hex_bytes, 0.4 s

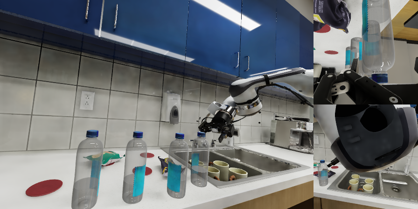R 234 95 558, -62 59 -52, 64 0 -77, 87. Camera 271, -1 -6 100, 100 -8 0

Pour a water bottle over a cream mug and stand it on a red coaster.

808802A197FB80780601C
